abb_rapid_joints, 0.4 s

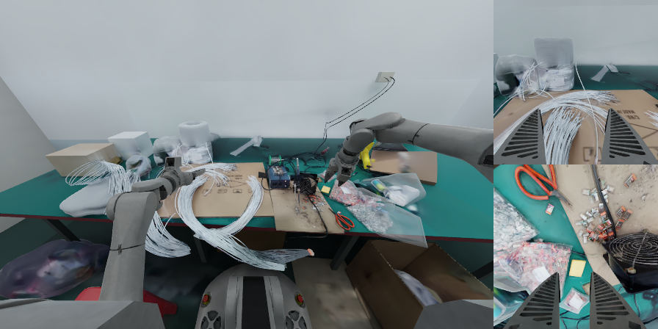R joints 14 -66 -87 -80 -37 44 62, 485 -439 108, 34 -16 -93, 44 90 1, 56. L joints 72 6 -13 -135 -4 64 -10, 499 318 180, 94 1 -35, 1 -100 0, 118. Base. Camera -118 23 573, 86 1 -50, 0 -100 -1
T_ROB_R: MoveAbsJ [13.9,-66.3,-86.5,-80.1,-36.5,43.7,62.2], vmax, fine, tool0;
T_ROB_R: g_MoveTo 55.9;
T_ROB_L: MoveAbsJ [72.4,6.1,-12.9,-135.2,-4.0,63.9,-10.2], vmax, fine, tool0;
T_ROB_L: g_MoveTo 118.4;
Set_base [0.0,0.0,0.0];

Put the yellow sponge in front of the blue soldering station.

T_ROB_R: MoveAbsJ [13.0,-58.4,-89.9,-68.9,-37.3,38.1,61.0], vmax, fine, tool0;
T_ROB_R: g_MoveTo 43.4;
Set_base [-0.1,-0.1,0.0];
